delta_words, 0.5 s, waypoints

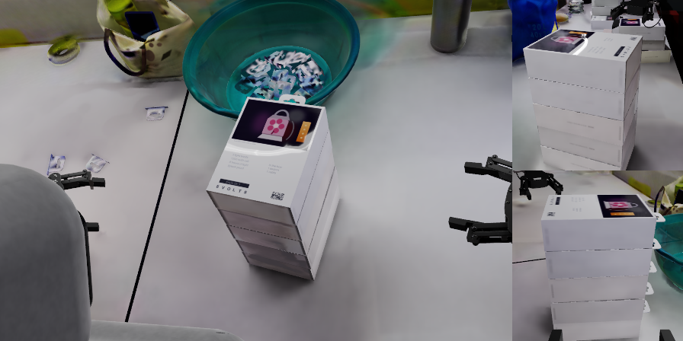R 134 571 313, -89 19 41, 42 0 91, 70. L -382 605 384, 94 35 5, 5 0 -100, 70. Camera 802, -18 82 55, 98 21 0

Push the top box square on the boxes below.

R right 32 down 1 near 14 tipnear 1 cw 2 L left 37 down 4 near 13 ccw 7 tipleft 2
